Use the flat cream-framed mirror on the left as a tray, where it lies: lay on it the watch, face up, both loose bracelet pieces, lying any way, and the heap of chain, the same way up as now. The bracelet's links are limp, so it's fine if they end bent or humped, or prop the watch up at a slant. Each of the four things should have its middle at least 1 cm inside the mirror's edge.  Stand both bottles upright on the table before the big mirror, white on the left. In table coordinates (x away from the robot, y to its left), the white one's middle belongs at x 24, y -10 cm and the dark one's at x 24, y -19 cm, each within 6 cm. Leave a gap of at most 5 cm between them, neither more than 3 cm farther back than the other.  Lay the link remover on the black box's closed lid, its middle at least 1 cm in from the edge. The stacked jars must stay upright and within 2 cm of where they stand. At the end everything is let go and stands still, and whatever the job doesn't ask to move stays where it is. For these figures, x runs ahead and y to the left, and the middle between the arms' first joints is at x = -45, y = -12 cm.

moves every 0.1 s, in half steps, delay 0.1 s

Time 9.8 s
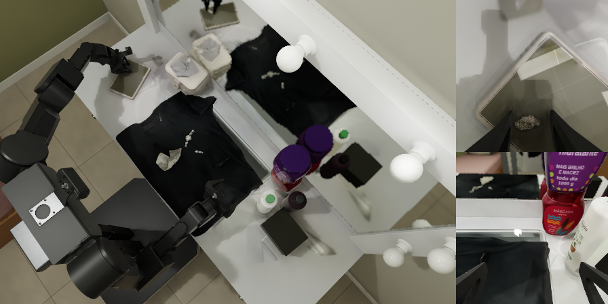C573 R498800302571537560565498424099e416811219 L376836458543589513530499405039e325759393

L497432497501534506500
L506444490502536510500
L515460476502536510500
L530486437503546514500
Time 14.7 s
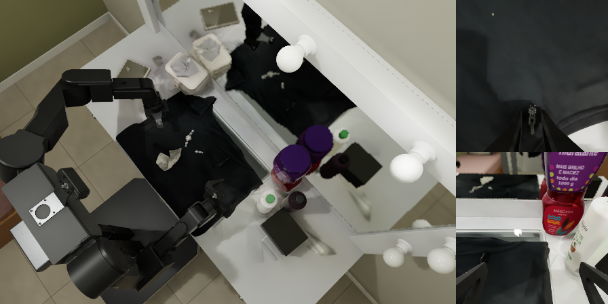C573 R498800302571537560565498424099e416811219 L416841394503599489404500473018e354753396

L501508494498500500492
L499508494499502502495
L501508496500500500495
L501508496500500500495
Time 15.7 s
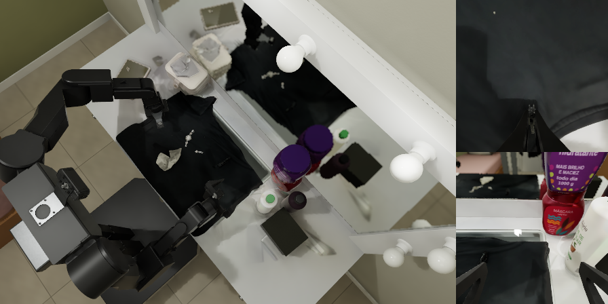C573 R498800302571537560565498424099e416811219 L416840393502599490404499472007e354752396

L501448504e489464513
L500442510e490454517
L500458518
L499482506
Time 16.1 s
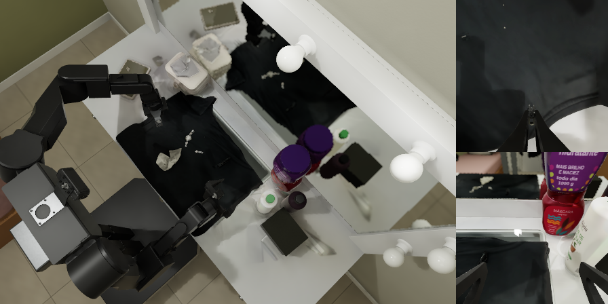C573 R498800302571537560565498424099e416811219 L416832393503599489404500472007e353748398

L494498501
L496496501
L496496501
L496496501
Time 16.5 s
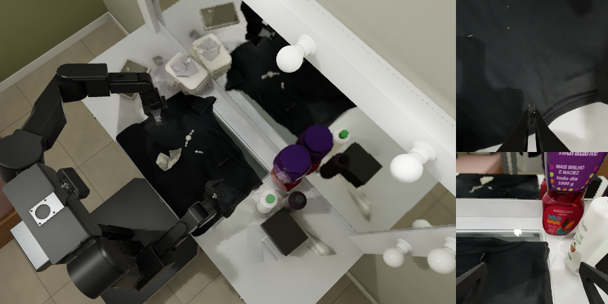C573 R498800302571537560565498424099e416811219 L416831393503599489404500472007e353747398

L497496503
L497498505
L499498504
L500498502
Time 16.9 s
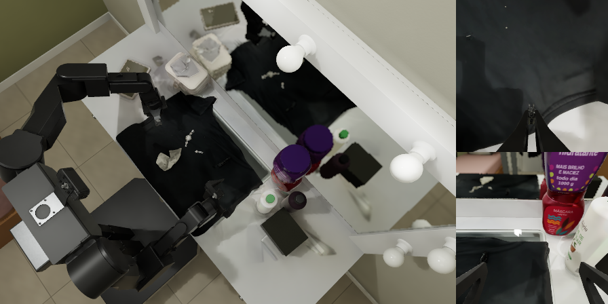C573 R498800302571537560565498424099e416811219 L416831393503599489404500472007e353747398

hold
L500496502
hold
hold
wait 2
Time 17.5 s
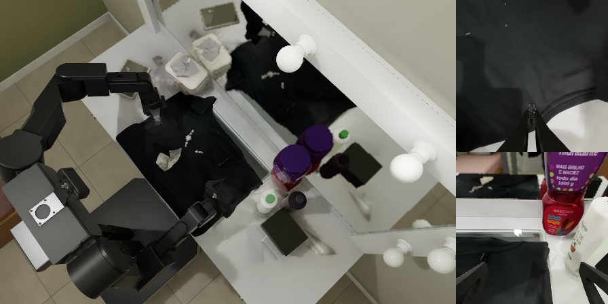C573 R498800302571537560565498424099e416811219 L416830393503599490404500472007e352747398

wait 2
L489490515500486500490
L477480530500472500494
L452472563502454500495
L434472576500442500495
L420486592501436504495
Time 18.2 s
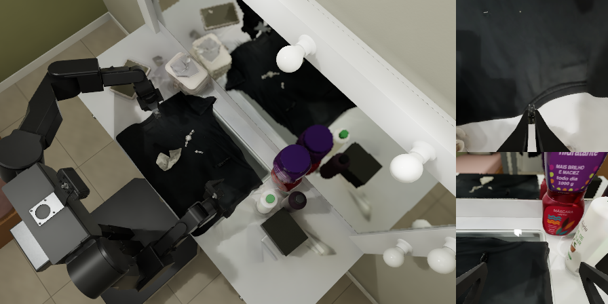C573 R498800302571537560565498424099e416811219 L412823400507599490412501452007e344744399

L416498584497434505495
L416514584499434504495
L411520583499434504495
L409524584497432505495
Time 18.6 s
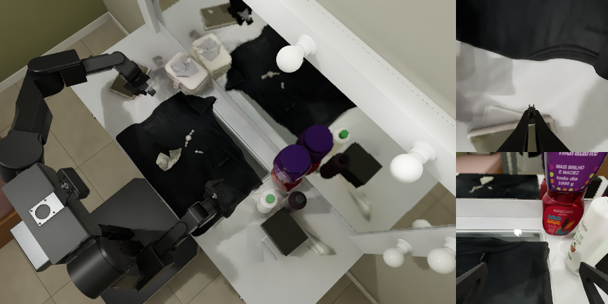C573 R498800302571537560565498424099e416811219 L399820417511599494444502417007e331740400

L410522588497432505495
L412522585499434504495
L413522583499436504495
L427532563497450505495
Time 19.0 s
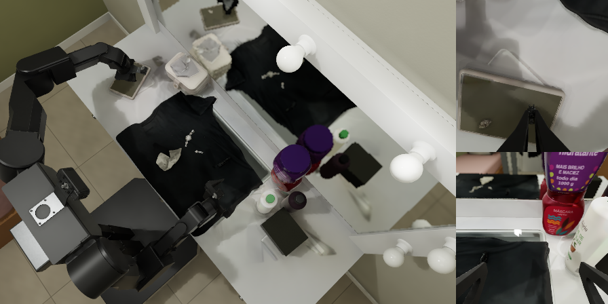C573 R498800302571537560565498424099e416811219 L385821435513599499487501401006e323738399

L442540549497462505495
L468552522497478505495
L491560504499492502495
L512558489
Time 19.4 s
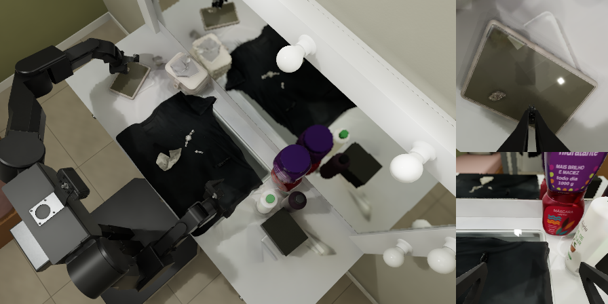C573 R498800302571537560565498424099e416811219 L376825445512599503510501400007e322740399

L513550486495498505495
L508544492497498505495
L507542494
L509538494
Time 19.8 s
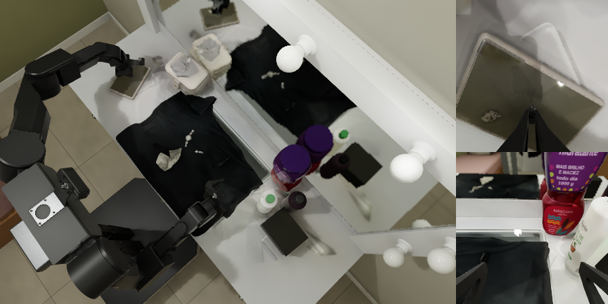C573 R498800302571537560565498424099e416811219 L381831445513599502510501400007e328744399

L509538494
L504528493497500503523
L499518494497498503523
L495514495499498502518
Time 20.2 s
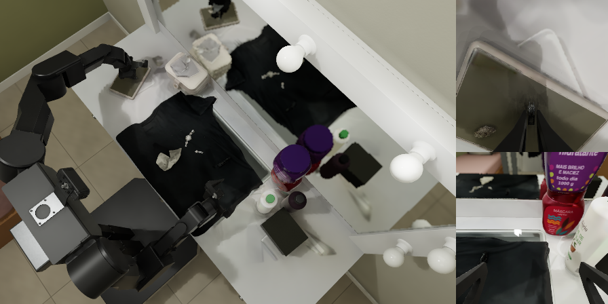C573 R498800302571537560565498424099e416811219 L383835445512599501510500400018e332746399

L495514495
L498514492
L496512493
L499512494
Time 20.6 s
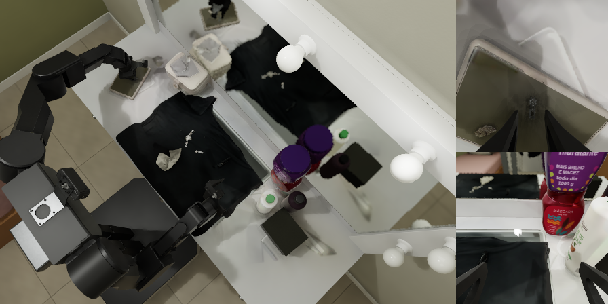C573 R498800302571537560565498424099e416811219 L382835445512599502510500401028e332746399

L497512495
L497510495
L495506495
L498502499
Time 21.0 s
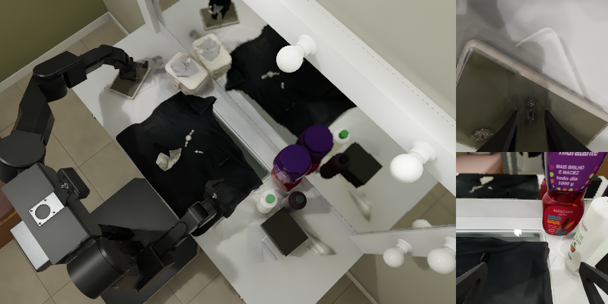C573 R498800302571537560565498424099e416811219 L383836444512599501510500401028e332746399

hold
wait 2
L500478500
L498456500
L508434498501504498500
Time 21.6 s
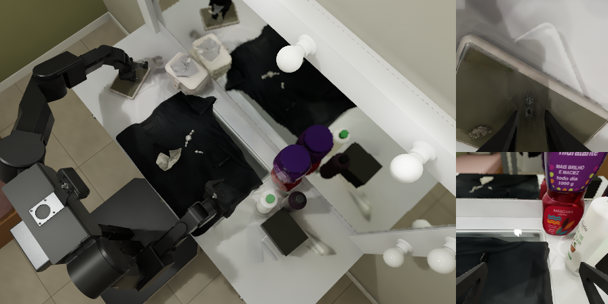C573 R498800302571537560565498424099e416811219 L382836444510600501511500401028e332746399

L514426499503504497500
L535432485502506493500
L553444473502508491500
L571464444502510493500
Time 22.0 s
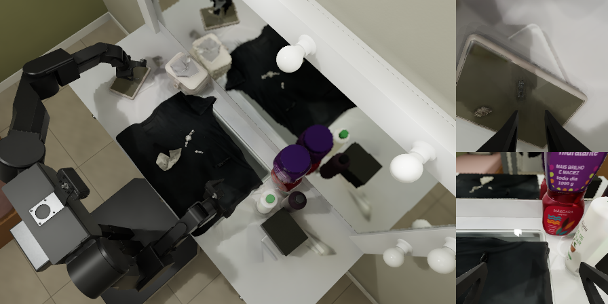C573 R498800302571537560565498424099e416811219 L382827440508600499509499400028e326742399

L585474426503510495500
L597482400501512494500
L602492388499514494500e521538495
L607498375495518495500e537546493
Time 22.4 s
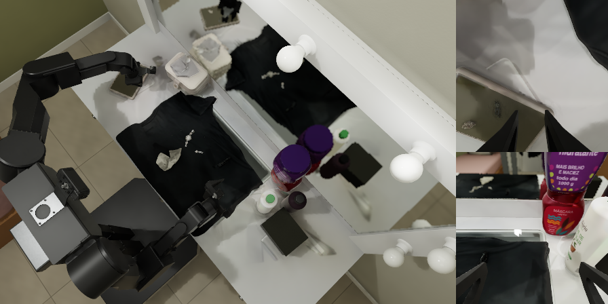C573 R498800302571537560565498424099e416811219 L396823427508600502507502400028e327744398

L610496378497514495500
L602492387499512496500
L598494387499514496500
L597496384499514496505
